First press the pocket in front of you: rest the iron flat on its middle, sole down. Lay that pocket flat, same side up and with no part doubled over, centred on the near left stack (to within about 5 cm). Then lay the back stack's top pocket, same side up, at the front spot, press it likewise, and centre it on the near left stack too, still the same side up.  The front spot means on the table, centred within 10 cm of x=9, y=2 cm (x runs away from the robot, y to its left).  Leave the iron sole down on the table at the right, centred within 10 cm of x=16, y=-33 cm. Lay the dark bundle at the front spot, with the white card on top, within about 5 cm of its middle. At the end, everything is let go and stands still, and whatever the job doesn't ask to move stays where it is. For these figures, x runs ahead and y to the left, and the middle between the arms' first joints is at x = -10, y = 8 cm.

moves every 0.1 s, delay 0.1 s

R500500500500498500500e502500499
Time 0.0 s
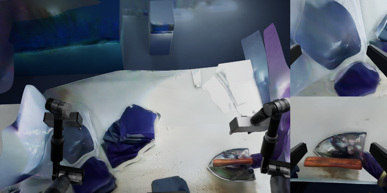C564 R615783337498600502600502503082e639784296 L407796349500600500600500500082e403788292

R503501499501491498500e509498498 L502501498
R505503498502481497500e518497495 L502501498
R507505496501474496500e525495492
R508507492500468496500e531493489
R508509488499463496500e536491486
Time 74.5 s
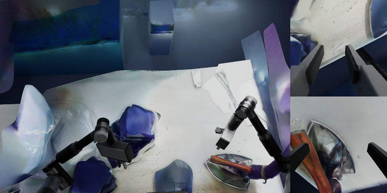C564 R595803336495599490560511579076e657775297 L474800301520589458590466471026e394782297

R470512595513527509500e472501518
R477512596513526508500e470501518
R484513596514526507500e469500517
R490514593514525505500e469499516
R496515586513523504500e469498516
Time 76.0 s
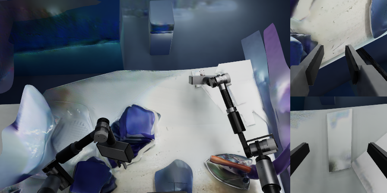C564 R584822437499582557600500501076e620773314 L474800301520589458590466471026e394782297

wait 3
R500507507502500500500e498500500
R501524521506500500500e492501500
R502536528508499500500e488501500
R502532519506499500500e489501500
R501515506e495501499
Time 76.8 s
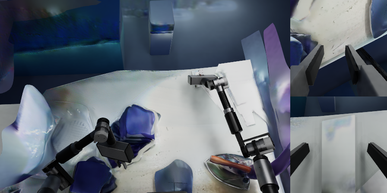C564 R584832446499576564600501501076e617773314 L474800301520589458590466471026e394782297

R500503500
hold
hold
hold
hold
R500501500500500499460
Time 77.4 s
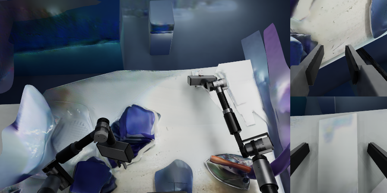C564 R584833447498576565600501501076e616773314 L474800301520589458590466471026e394782297

R500500500500500500460
R499500500500500500460
R501500500500500500460
R500500500500500500460
R500500500500500500460
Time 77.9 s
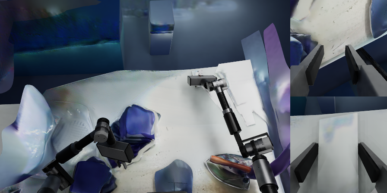C564 R584833447499576566600501502050e616773314 L474800301520589458590466471026e394782297

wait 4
R500492498e503501499
R500474492e511503496
R500460486e517505494
R501467488e514504495
R502486495e506502497
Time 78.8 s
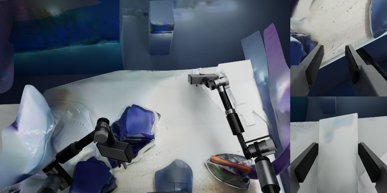C564 R583824443498576565600501502050e619774312 L474800301520589458590466471026e394782297

R501498499
hold
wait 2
R498499498500499500490e502501499
R493497494500495499490e506503496
R487494487501490499490e512506492
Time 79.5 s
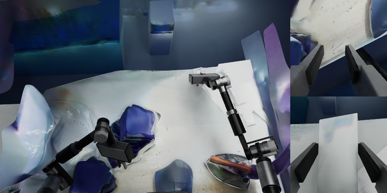C564 R583820442498575566600501502050e621775312 L474800301520589458590466471026e394782297

R479493478502485499490e518510487
R472493467501481497490e524511484
R465494455501477496490e526511482
R458496440501472497490e531513477
R453501423500468496490e534513473
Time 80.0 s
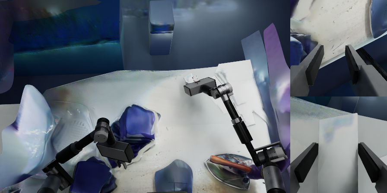C564 R567815423477574563592496539050e633780304 L474800301520589458590466471026e394782297

R452504407500465496490e535511471
R452506392499462496490e535509469
R457509379499461497490e535507468
R463508368498461498490e534505467
R474507362497462498490e532503467
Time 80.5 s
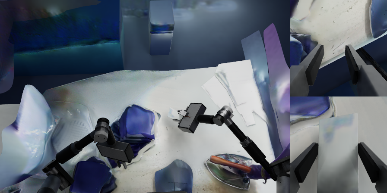C564 R543817366446577534545492589050e651785289 L474800301520589458590466471026e394782297

R482503363497464500490e529500469
R491500370496467502490e527499471
R499497384496471502490e522498476
R504495405496476502490e517497481
R505494430497482502490e512498486
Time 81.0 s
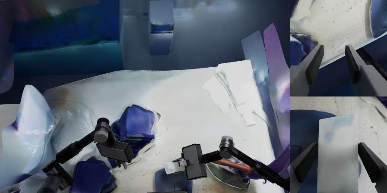C564 R537817303436577495489497599050e664785276 L474800301520589458590466471026e394782297

R504496460498490501490e507499492
R502499485499497500490e503499497
R500500497
hold
hold
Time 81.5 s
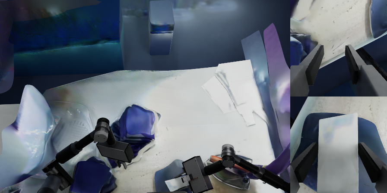C564 R539815284437575481472500596050e668785272 L474800301520589458590466471026e394782297

hold
R497509500e499502497
R492526499e495507491
R492529497e495508490
R496514496e497504495
R499503498
hold
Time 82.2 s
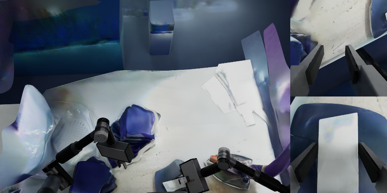C564 R537824283437575481472501596050e667787269 L474800301520589458590466471026e394782297

hold
hold
R500500501500500500521
R500500500500500500521
R500500500500500500512
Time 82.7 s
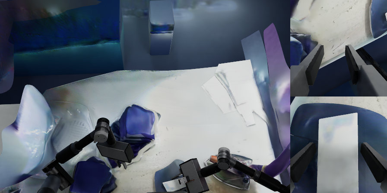C564 R537824283437575481472501596058e667787269 L474800301520589458590466471026e394782297

hold
hold
hold
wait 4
R499481507e497497511
R499447516e491491532
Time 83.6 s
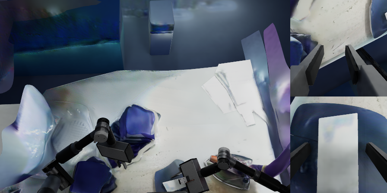C564 R537824283437575481472501596071e667787269 L474800301520589458590466471026e394782297

R499441518e491489536
R499470511e496493519
R500494503
hold
hold
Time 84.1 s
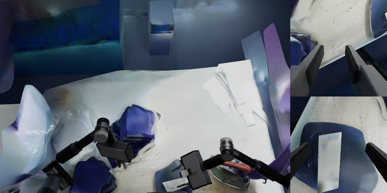C564 R537806288437575481472500596071e663784280 L474800301520589458590466471026e394782297

hold
hold
hold
hold
hold
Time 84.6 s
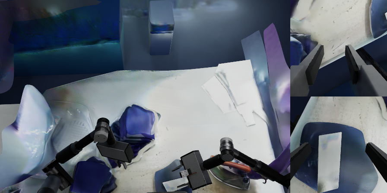C564 R537806288437575481472500596071e663784280 L474800301520589458590466471026e394782297

hold
hold
hold
hold
hold
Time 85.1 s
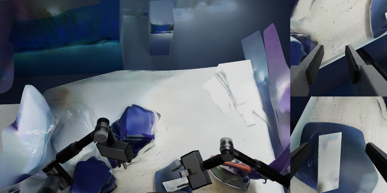C564 R537806288437575481472500596071e663784280 L474800301520589458590466471026e394782297

done
